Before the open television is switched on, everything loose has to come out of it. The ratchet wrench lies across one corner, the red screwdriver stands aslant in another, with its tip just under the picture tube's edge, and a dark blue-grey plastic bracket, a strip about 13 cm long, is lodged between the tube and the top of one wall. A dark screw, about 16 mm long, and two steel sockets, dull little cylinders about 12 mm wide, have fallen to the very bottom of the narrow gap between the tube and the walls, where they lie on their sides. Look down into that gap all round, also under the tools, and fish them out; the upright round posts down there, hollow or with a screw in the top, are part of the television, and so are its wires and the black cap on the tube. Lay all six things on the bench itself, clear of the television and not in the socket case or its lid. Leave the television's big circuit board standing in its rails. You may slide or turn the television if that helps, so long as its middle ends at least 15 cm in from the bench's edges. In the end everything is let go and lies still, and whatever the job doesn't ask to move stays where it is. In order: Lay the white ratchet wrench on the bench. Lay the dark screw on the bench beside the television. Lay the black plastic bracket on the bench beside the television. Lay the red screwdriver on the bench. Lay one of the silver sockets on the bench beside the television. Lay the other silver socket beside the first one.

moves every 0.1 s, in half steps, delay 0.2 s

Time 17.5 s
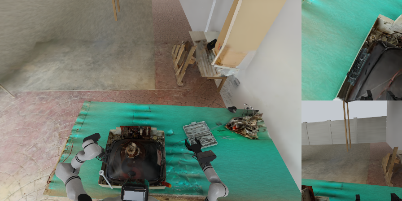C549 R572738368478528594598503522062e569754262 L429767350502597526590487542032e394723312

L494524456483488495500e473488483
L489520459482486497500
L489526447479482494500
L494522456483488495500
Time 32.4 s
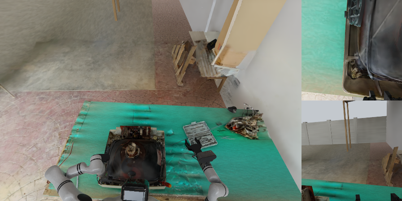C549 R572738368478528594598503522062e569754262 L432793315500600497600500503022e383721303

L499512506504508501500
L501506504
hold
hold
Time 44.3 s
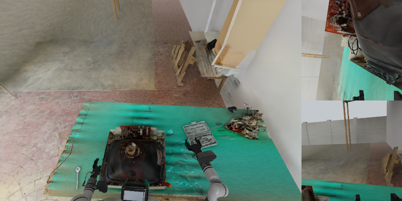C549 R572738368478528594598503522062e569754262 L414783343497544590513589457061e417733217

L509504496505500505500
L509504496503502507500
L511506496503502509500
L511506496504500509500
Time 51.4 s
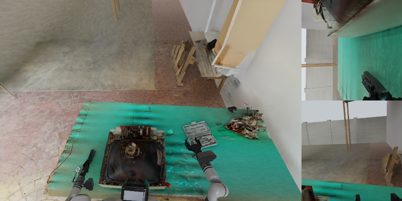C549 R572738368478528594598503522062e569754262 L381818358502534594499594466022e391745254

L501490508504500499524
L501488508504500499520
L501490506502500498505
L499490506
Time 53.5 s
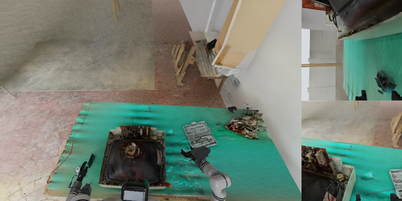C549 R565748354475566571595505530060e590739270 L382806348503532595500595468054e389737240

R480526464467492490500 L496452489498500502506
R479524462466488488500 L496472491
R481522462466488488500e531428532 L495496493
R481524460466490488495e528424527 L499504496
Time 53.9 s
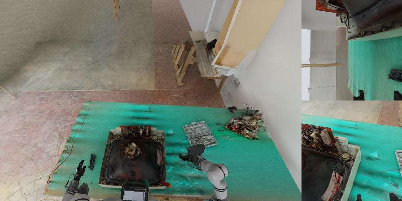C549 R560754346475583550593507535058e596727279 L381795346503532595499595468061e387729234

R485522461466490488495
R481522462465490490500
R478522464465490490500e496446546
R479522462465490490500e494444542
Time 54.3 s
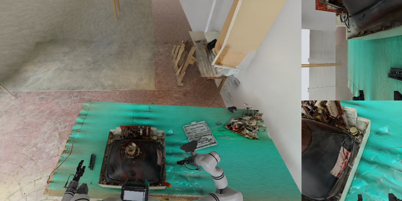C549 R556760337480595524592510539054e598715287 L381796346503533594499595467061e386728233

R482520464467490490500
R478522464467490490500
R476522463467490490500
R482512476481492494500e487468526
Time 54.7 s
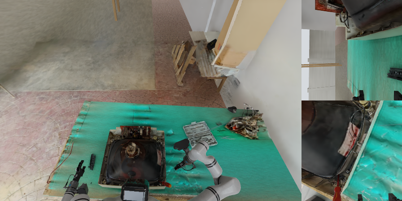C549 R552765329486599498590513542054e595708296 L381796345503533594499594467061e386728233

R485510481484494497500e493462517
R493508484483498495500
R489510484483496495500
R489510484486494497500
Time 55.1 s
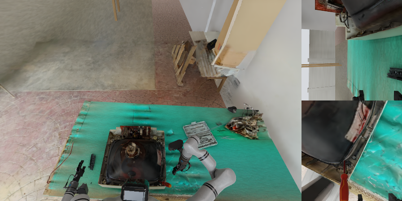C549 R550768324491598482589516543054e591704303 L381796345503533594499594467061e386728233

R492506490492496499500e494476509
R494504491492498499500e497468508
R495502495492498497500
R494504491491498496500
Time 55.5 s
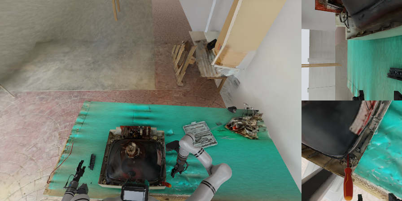C549 R548770321493596474588518544054e588702306 L381796345503533594499594467061e387728233

R492506488490496498500
R494506491492496499500e490486508
R497502495e497484504
R499498504
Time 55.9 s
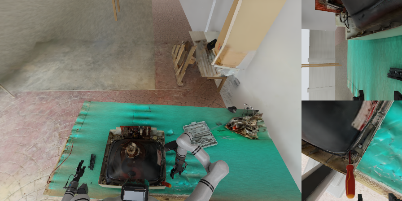C549 R547772318496594467587519545054e586701308 L381796345503533594499594467061e387728233

hold
hold
R479512492495498495500
R457526482487494492500
R444536474481490491500
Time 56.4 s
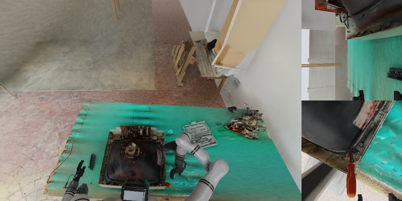C549 R546772318497594466588518544054e583701311 L381796345503533594499594467061e387728233

R448538474482490489500
R466524484489492494500e455504524
R481524484494496497500e480500511
R484530485
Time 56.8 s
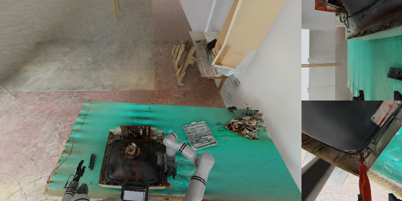C549 R536779314506589456586518547054e573705317 L381796345503533594499594467061e387728233

R490520488
R498520487
R501526486
R501526484
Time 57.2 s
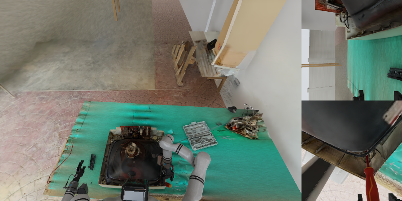C549 R534783312506589455586518547054e571706318 L381796345503533594499594467061e387728233

R500514490
R501512492498500500494
R501514492498500500494
R502514490
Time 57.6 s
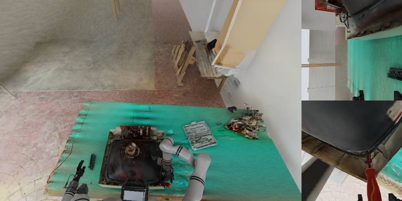C549 R534787310506589455586518547052e571708317 L381796345503533594499594467061e387728233

R502514490
R502516490
R501514492
R499508494500500500460
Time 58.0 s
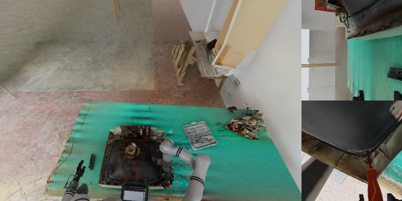C549 R535790308506589455586518547048e572710316 L381796345503533594499594467061e387728233

R499502496500500500460
R500502498498500500465
R502502498498500500471
R502502498500500498471
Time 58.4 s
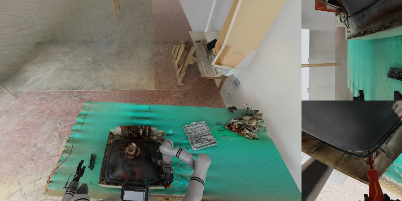C549 R534790308506589454586518547030e572710316 L381796345503533594499594467061e387728233

R502502498500500498471
hold
hold
hold
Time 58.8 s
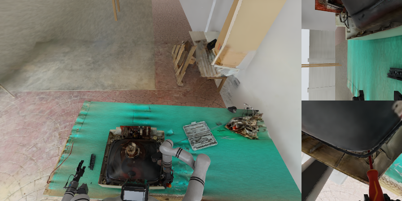C549 R534790308506589455586518547030e571710317 L381796345503533594499594467061e387728233

hold
R500498500496500497490
R500494500495500495490
R500492500495498493490
R498490502493498493490
R498486500493500495490
R498484500495500495490
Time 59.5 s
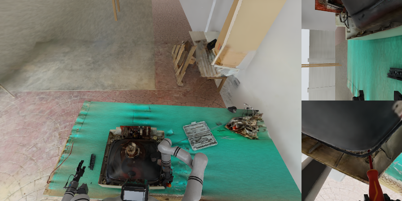C549 R534789308510587451587516546030e568710318 L381796345503533594499594467061e387728233

R501474496
R503466492496498497490
R510446492
R510434490e518448501
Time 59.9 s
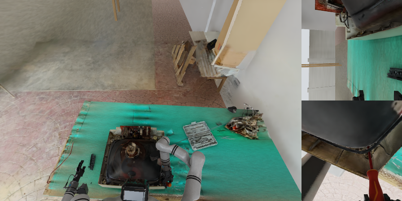C549 R535786307513585449587514546030e566708319 L381796345503533594499594467061e387728233

R517414485e532432494
R524400482504502503490
R537412484512500510490
R549430489519500516490
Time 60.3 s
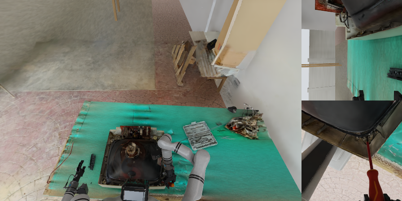C549 R538768303513585448587515546030e573697317 L381796345503533594499594467061e387728233

R558476506526504515490e593442425
R559516523532504514490e586462416
R540518517521506508490
R538522517519504508490
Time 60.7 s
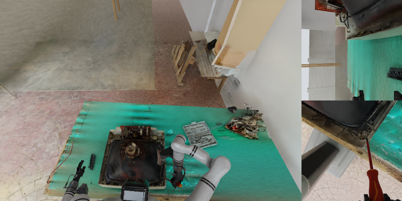C549 R547762304505592462585516550030e586688307 L381796345503533594499594467061e387728233

R542532526528500513490
R538522515519504508490
R534530512517506507490
R535544523526502511490
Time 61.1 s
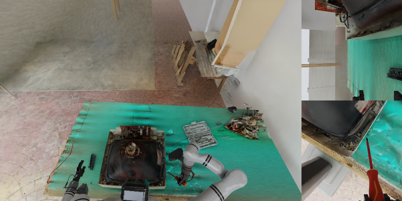C549 R557767308497598479585513551030e599686291 L381796345503533594499594467061e387728233

R538538513521504508490
R532542512519504508490
R530554516521502510490
R532558512521502510490
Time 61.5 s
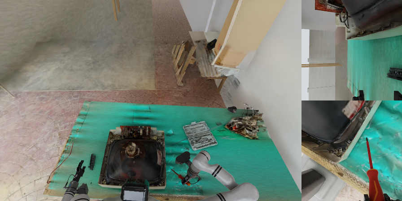C549 R563776312490599496584511553030e605688276 L381796345503533594499594467061e387728233

R530558514523504510490
R528560513523504510490
R526558513521502510490
R530556516523504510490e494556430
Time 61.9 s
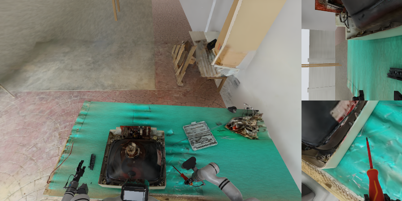C549 R569787315484598510583508555030e607693263 L381796345503533594499594467061e387728233

R531558518524504513490e487562428
R528556513520504512490
R529552518520506512490
R529554520522504512490
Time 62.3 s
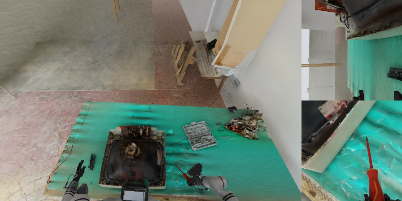C549 R576801319477593527583504556030e605705248 L381796345503533594499594467061e387728233

R529554518520506512490
R523550520520506512490
R519546520518504511490
R514538515514504511490
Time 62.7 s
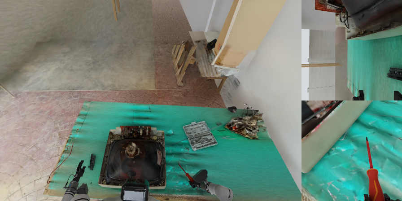C549 R582811322472588539582501557030e601715241 L381796345503533594499594467061e387728233

R504520511509504508490
R498516510506504503490
R501520508
R501522504
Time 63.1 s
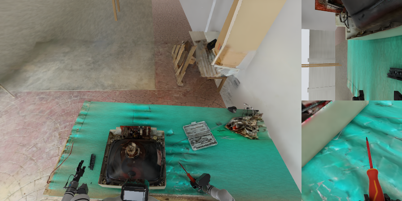C549 R585819324468582547583500555030e596725240 L381796345503533594499594467061e387728233

R499516506
R501510506
R501508506
R499510506
